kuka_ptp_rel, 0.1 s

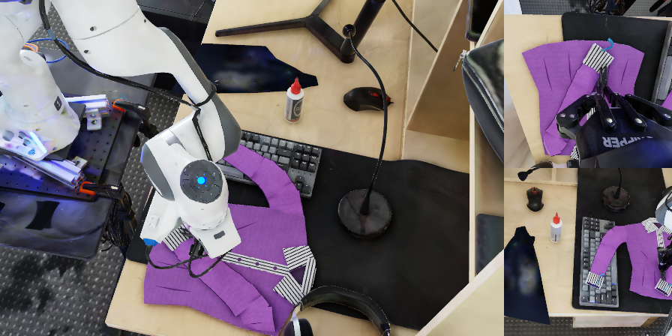R joints -14 23 -15 -130 19 142 -39, 434 -226 44, -9 16 -98, 11 98 15, 18. Camera 608 -701 1120, -8 52 -85, 99 16 1

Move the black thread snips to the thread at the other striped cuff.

PTP_REL {A1 1.79, A2 0.06, A3 -0.99, A4 -0.10, A5 -3.62, A6 -0.09, A7 3.74}
